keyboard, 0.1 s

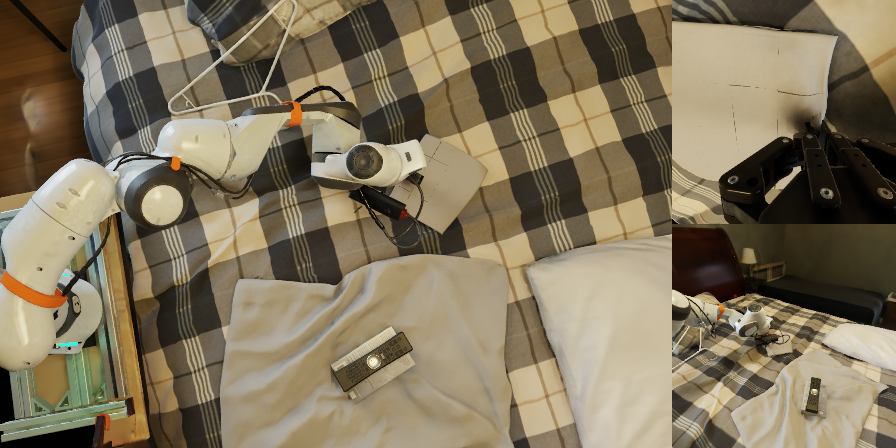R 174 1456 351, 34 93 15, -84 23 49, 10. Camera 1487, 0 99 15, 100 0 0

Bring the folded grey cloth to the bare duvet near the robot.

> a5 r12 x9
